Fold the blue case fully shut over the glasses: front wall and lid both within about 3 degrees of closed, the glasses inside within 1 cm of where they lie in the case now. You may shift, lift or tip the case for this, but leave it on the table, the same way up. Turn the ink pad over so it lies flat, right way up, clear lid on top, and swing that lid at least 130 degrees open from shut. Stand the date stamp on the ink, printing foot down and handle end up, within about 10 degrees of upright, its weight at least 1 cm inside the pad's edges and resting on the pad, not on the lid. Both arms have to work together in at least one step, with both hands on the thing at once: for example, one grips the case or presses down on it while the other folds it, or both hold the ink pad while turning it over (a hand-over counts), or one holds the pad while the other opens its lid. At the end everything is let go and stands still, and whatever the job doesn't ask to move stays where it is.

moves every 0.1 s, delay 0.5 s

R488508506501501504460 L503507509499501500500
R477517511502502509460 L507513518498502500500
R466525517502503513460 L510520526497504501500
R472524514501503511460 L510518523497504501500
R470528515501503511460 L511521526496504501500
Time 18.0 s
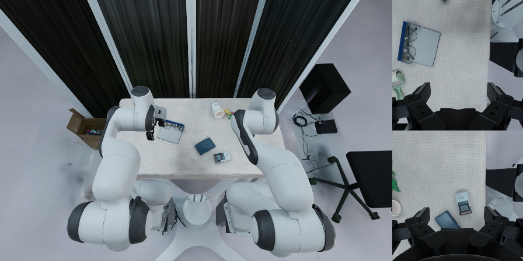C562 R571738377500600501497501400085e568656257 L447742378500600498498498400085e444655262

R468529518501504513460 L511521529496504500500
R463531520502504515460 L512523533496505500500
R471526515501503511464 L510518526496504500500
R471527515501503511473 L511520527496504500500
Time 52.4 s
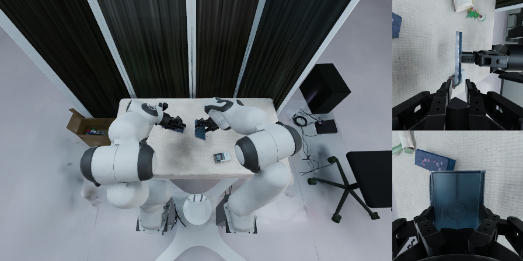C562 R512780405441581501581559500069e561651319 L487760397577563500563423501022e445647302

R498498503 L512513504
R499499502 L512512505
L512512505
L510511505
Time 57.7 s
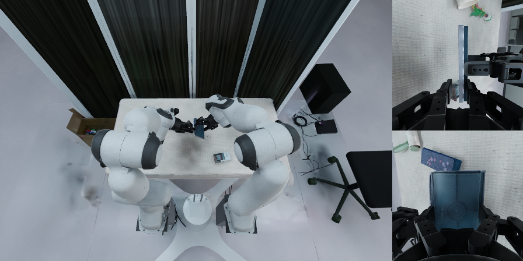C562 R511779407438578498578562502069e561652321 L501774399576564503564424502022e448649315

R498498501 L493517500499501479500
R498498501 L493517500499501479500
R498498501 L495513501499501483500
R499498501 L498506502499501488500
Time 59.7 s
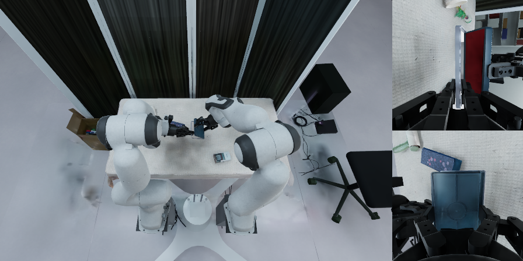C562 R510779407438578498578562502069e561652321 L500783399593537504537407501009e445657336

L502489497
L502489497
L502490497
R500502499 L501491496
R500502499 L500494496
R500502499 L500497496
R500502499 L499500496
R501502500 L500501497
R501502500 L500501497
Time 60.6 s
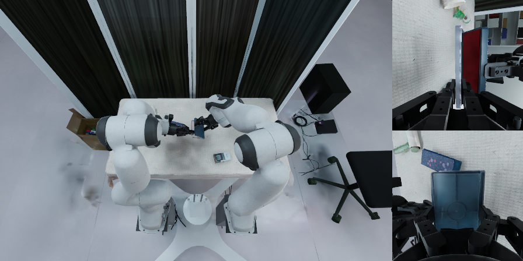C562 R511779407438578498578562502069e561652321 L501781400593537503537407501008e445656334

R501502500 L500501498
R501502501 L500501498
R501502501
R501501501
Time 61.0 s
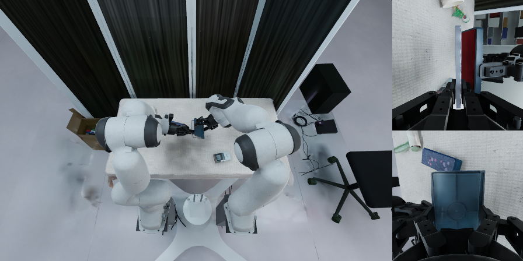C562 R510779407437578498578563502069e561652321 L501780399593537503537407501008e445655333

R501501501501500499516
R501501502501500499516
R501501502501500499516
R501501502501500499510
R501500502 L498502502
R500499502 L497502503
R500498502 L497502503
R499498501 L497502503
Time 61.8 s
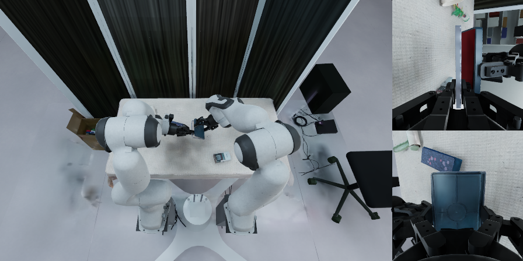C562 R510779406438578497578563502079e561652321 L501779399593537502537407502008e445655333

R499498501 L497502503
L498502503
L498502503
L499502502
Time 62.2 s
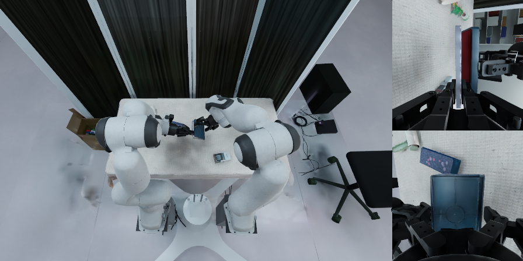C562 R511780407438578498578562503085e561652321 L502779398593536502536407502008e445655333

R497503498 L499502502
R494507498 L500502502
R492511497 L500502502
R490515497
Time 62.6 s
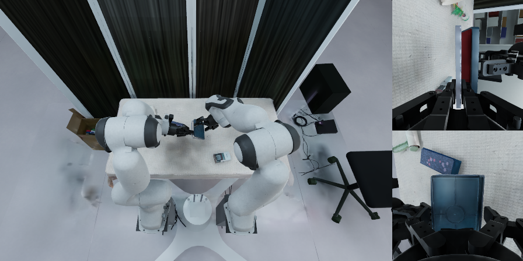C562 R511779407438579498578562503085e561652321 L501779398593536502536407502008e445655333

R497517498
R502517498
R507510499
R509502500
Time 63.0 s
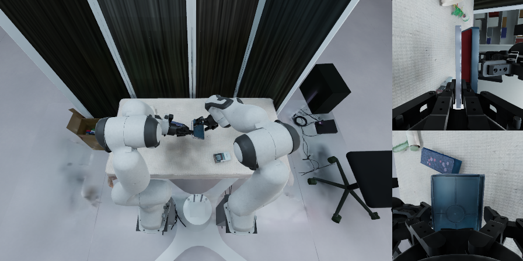C562 R510780407438579498579562503085e561652321 L501780399593537503537407501008e445655333

R512498501
R515495501
R525490500
R534485500
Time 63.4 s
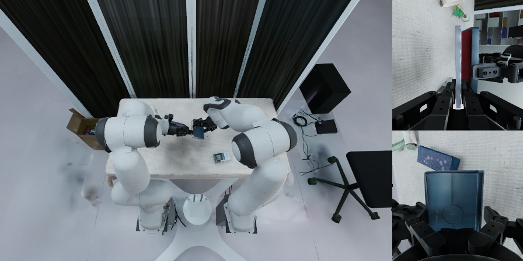C562 R509783406438579498579562502085e559653323 L501780399593537503537407501008e445655333

R544485498 L500499498
R551486497 L500499497
R556493495 L499498497
R557501494 L499497497
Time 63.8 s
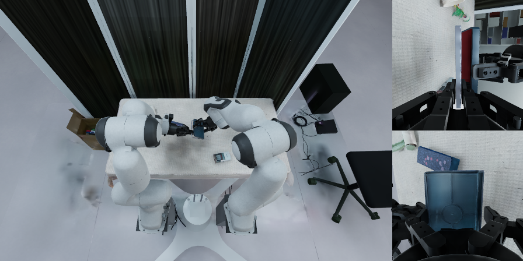C562 R509783406438579498579562502085e560653323 L501780399593537503537407501008e445656333

R555510493 L500495497
R551517491 L500494497
R546522490 L501493497
R540525489497497499500 L502493497
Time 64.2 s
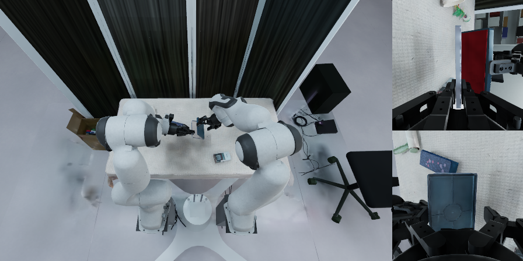C562 R516778408437578499578563503085e563652321 L501781400593537502537407501008e445656334

R536509489497497500500 L502494497
R533492490497496501500 L502495498
R525483491498496501500 L501498499
R518475489494502502500 L501517501500499507492
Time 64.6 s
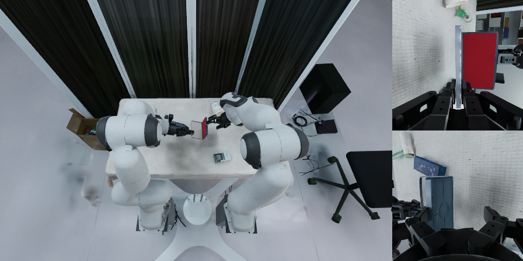C562 R531778409438578502578562502085e566651319 L500781400592538503538408502008e445656334

R511472485489508501500 L502535503499499513492
R509482478484513501500 L504550504499499518492
R508493472482516501500 L508557506499500521492
R510505467480518501500 L508554506499499516492
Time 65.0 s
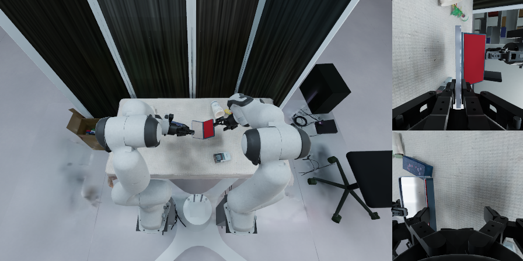C562 R542781409439579501579561501085e568652321 L501779399593536502536407501008e445655333

R511512464479518501500 L507548509499498510492
R512514463479518500500 L505542511499498505492
R512514465480518500500 L501541512500498504492
R512514466480519500500 L501541512500498503492
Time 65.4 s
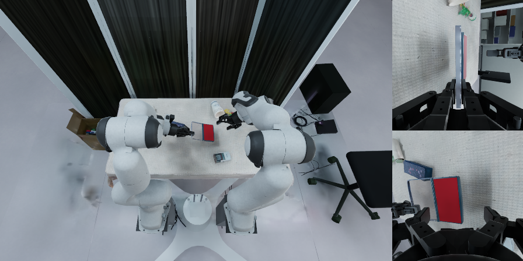C562 R546776408439579500579560490085e570651318 L501784398589545502545411500008e446656333

R512514467480519500500 L501541512500498503492
R512514468480519499500 L501534512500498503492
R512515468480519499500 L501528512501498503492
R512516469480519499500 L501522511501498503492
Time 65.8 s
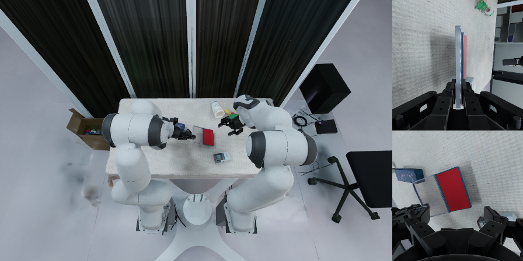C562 R549780402439579497575556465085e571650317 L503794397585552501552415501008e449658337

R513517469480519499500 L501518511501498503492
R514518469480519498500 L500517510500498503492
R514519470480519498500 L500517510500498503492
R514520470480519498500 L501515508
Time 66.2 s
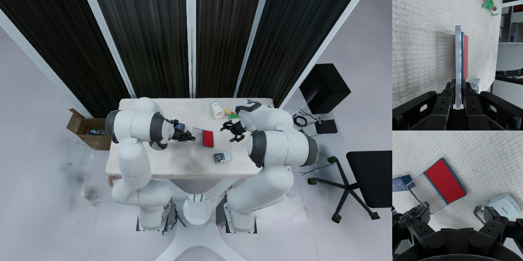C562 R551785395439579495566547442085e572650317 L503800397585552501552415501008e449661342

R513520470480519498500 L502512505
R510515477485514499500 L502507502
R509514479486513499500 L502503500
R509513481487512499500
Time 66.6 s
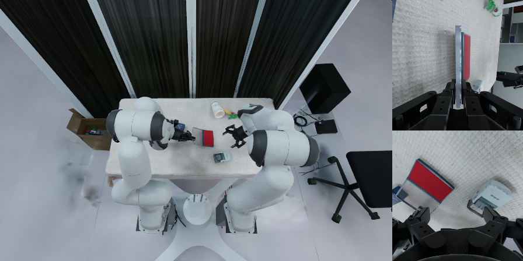C562 R554789388438578492553535423085e573650317 L503801399585553502553415501008e449662344

R508512481487512499500
R507510484490509499500 L499499498
R506509485492508500500 L499499498
R505508487492508500500 L499499498
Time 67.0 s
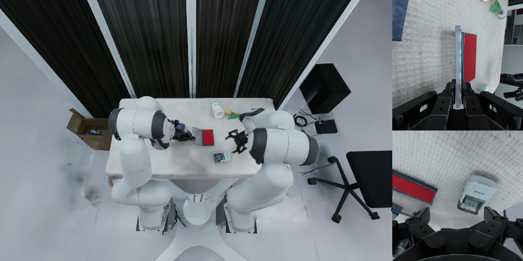C562 R557794382438578490540520411085e573651319 L503805400584554502554416502008e449664347

R505508487492508500500 L499499498
R505508487492508500500 L499499498
R504508487492508500500 L499499498
R504508487493508500500 L499499498
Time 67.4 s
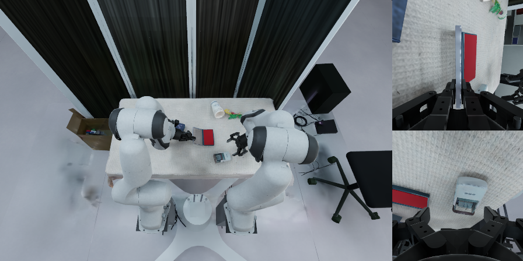C562 R559796378438578489531511406085e573651320 L503805400584554502554416502008e450665347

R503506489494506500500 L499499498
R502504492496505500500 L499499498
R501502494497503500500 L499499498
R501502495498503501500 L499499498
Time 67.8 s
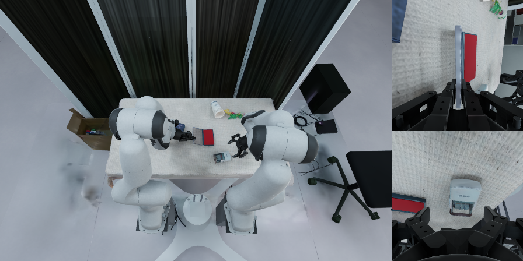C562 R560798376438577488525505403085e573652321 L503805400584554502554416502008e450665347

R501502495498502501500 L499499498
R500502495498502501500 L499499498
R500501495
R499501496
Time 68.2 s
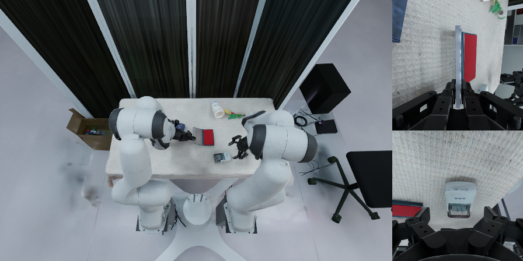C562 R561799375438577487522501402085e574652322 L503805400584554502554416502008e450665347

R499500498
hold
hold
hold
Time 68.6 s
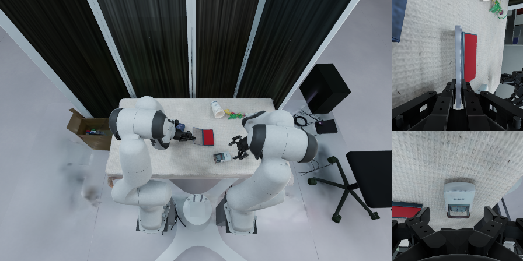C562 R562800374438577487521500402085e574652322 L503805400584554502554416502008e450664347

hold
hold
hold
hold
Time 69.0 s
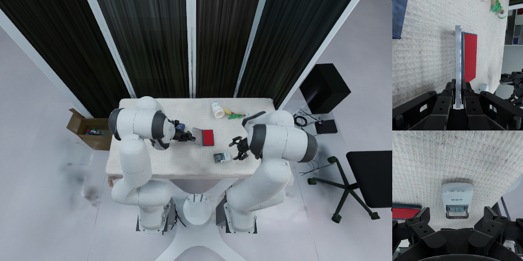C562 R562800373437577487520499402085e574652322 L503805400584555502555416502008e450664347

R504499501500501500500
R508499501500502500500
R511500502
R512500502500503500500
R512500502
R511500502500502500500
R511500502
R508501502
R506501502
R504501501
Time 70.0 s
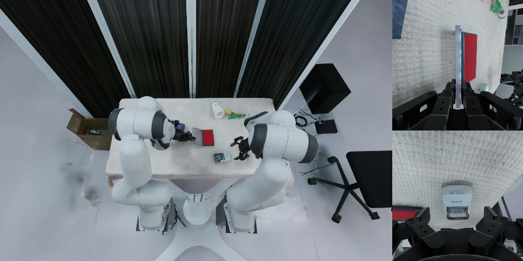C562 R564800374437577489516499401085e574652322 L503805400584555502555416502008e450664347

R503501501
R503501501
R502501501
R502501500
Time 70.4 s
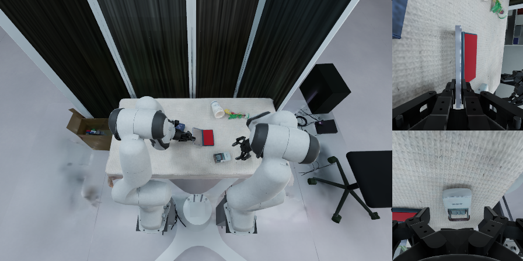C562 R566800374437577491514499401085e575652322 L503805400584555502555416502008e450664347

R502501499
R502501499
R502500498
R501500499
hold
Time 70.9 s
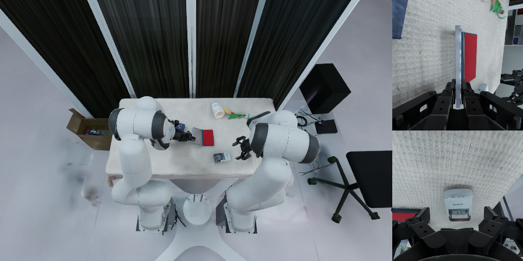C562 R567800374436577491514499401085e575652323 L503805400584555502555416502008e450664347

hold
hold
L501500501500500500522
L501500501500500500522
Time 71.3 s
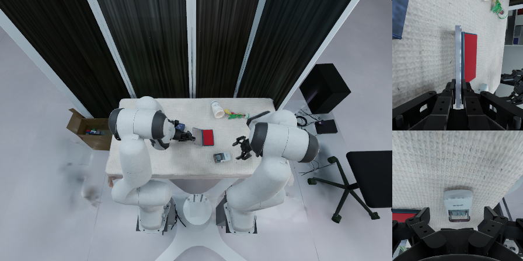C562 R567800374437577490515499401085e575653323 L503805400584555502555416502008e450664347

L501500501500500500521
L501500500500500500512
hold
hold
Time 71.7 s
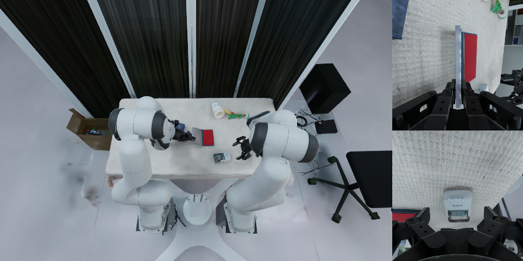C562 R567800374437577490515499401085e575653323 L503805400584555502555416502009e450664347

hold
hold
hold
hold
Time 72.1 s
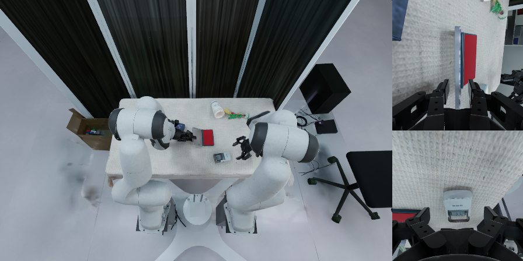C562 R567800374437577490515499401085e575653323 L503805400584555502555416502030e450664346

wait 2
R486504498500498500500 L489494500
R472510495500496500500 L479487500
R468511495500496500500 L477485500
R465521494 L469478499
R468529495 L464474496
R475532496 L464474495
R481532496501500497500 L461472495
R485529496501501497500 L459471494
R488525498501501497500 L460472494
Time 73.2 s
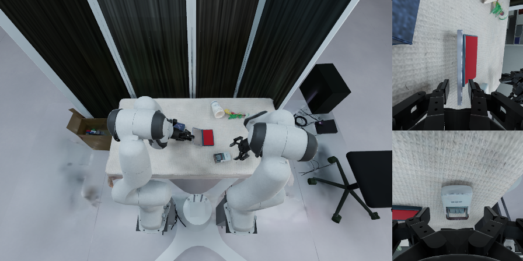C562 R562801373436576487519499402085e574653324 L499803401583556502556417502030e449663345

R492520500501501496500 L469477494
R495515502501501496500 L473480494
R497511504501501496500 L478483494
R498509505502501496500 L480485494
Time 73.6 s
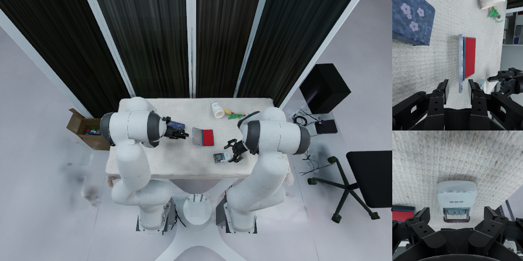C562 R554807371435575486520499402085e571655330 L488797401583556502556417502030e445659340

R499508505502502496500 L482486495
R499508504501502497500 L484488495
R498507501 L486490495
R499505500 L488491495
